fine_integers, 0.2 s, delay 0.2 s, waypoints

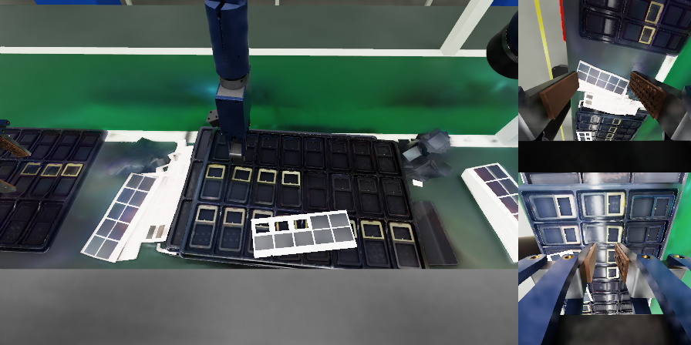R 340 44 165, 2 1 -100, 99 -12 2, 24. L 261 434 217, 5 -5 -100, 99 13 4, 64. Base. Head 0 57. Camera 22 2 576, 55 1 -84, 0 -100 -1
34028,4446,16480,23435,20835,443,2435,26149,43431,21735,20244,23044,-119,6439,0,0,0,-4,9993

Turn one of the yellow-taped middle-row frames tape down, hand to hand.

34312,5949,15428,23542,20504,797,2468,26545,41356,20774,17524,25507,-2181,6625,-3,-6,-6,0,9938
